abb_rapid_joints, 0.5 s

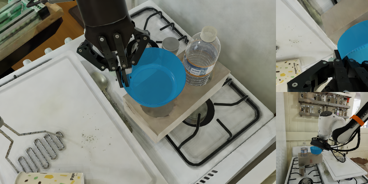R joints -14 5 32 -133 -55 150 110, 578 137 161, 48 -24 -84, 70 69 20, 5. Camera 752 -13 548, -31 34 -89, 75 66 -1
MoveAbsJ [-14.1,4.9,31.5,-133.1,-55.2,149.9,110.4], vmax, fine, tool0;
g_MoveTo 4.9;

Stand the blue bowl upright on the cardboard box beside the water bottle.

MoveAbsJ [-13.0,8.0,31.3,-129.8,-63.9,145.9,116.7], vmax, fine, tool0;
g_MoveTo 0.0;
